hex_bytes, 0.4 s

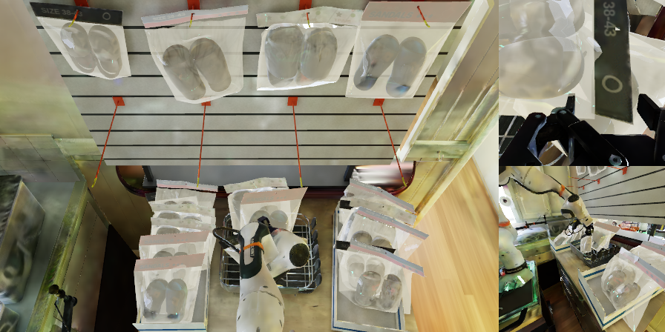R 63 1276 638, -26 76 60, -46 -64 61, 68. Camera 1504, 0 80 59, 100 0 0

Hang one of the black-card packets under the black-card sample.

7FF8057FD80080080031A
